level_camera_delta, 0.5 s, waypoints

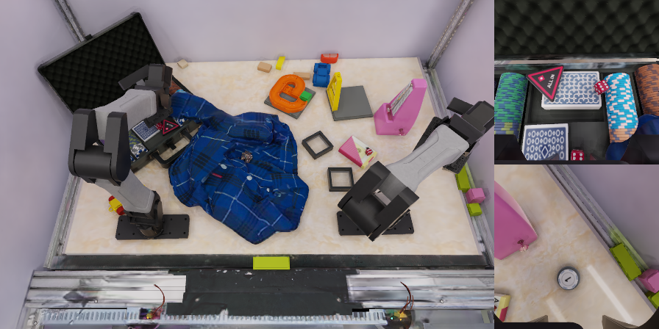R 465 833 461, 31 84 44, 82 0 -57, 64. L -308 882 650, -45 74 50, 75 1 66, 36. Camera 950, -3 88 48, 100 3 0

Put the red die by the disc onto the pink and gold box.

R499501499500500500499 L502514502499504498500
